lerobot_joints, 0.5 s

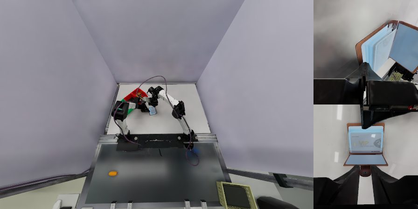R joints 43 133 133 -79 -20 -59, 324 39 126, -12 36 -93, 97 25 -3, 20. L joints -13 111 52 -4 44 -37, 313 99 13, 16 -75 -65, 15 -63 76, 0. Camera -162 13 954, 51 -1 -86, -1 -100 0
{"right_j1.pos": 42.8, "right_j2.pos": 133.4, "right_j3.pos": 132.6, "right_j4.pos": -79.4, "right_j5.pos": -19.8, "right_j6.pos": -59.4, "right_grip.pos": 24, "left_j1.pos": -13.2, "left_j2.pos": 110.9, "left_j3.pos": 52.0, "left_j4.pos": -4.3, "left_j5.pos": 43.7, "left_j6.pos": -36.7, "left_grip.pos": 0}

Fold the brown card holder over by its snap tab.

{"right_j1.pos": 42.7, "right_j2.pos": 132.4, "right_j3.pos": 130.9, "right_j4.pos": -78.2, "right_j5.pos": -18.8, "right_j6.pos": -59.0, "right_grip.pos": 20, "left_j1.pos": -13.3, "left_j2.pos": 111.0, "left_j3.pos": 52.0, "left_j4.pos": -5.0, "left_j5.pos": 42.3, "left_j6.pos": -36.7, "left_grip.pos": 1}
